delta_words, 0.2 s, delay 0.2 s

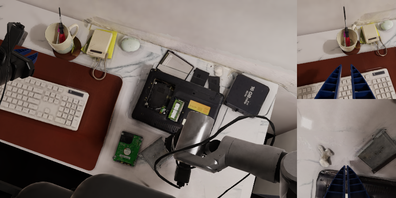R 111 1142 111, 1 100 0, -98 1 17, 3. L -348 1008 375, 28 79 54, 89 0 -46, 19. Camera 1177, 0 97 23, 100 0 0

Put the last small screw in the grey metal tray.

R left 74 down 8 near 4 cw 2 tipleft 1 close 3 L right 0 open 1
